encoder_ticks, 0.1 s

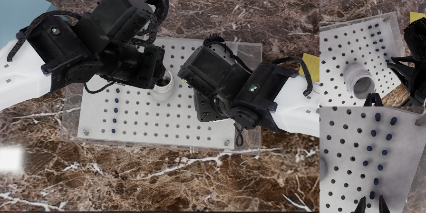R joints 59 104 70 -39 12 44, 250 -96 61, 33 13 -94, 18 -98 -7, 17. L joints -51 108 89 -40 12 -36, 271 6 142, 14 -53 -84, -35 -82 46, 5. Camera 0 -4 875, 27 1 -96, 0 -100 -1
2717,3233,2845,1607,2185,2548,17,1468,3276,3058,1597,2189,1638,5

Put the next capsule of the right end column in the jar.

2715,3262,2848,1607,2181,2548,18,1467,3304,3066,1588,2187,1637,1
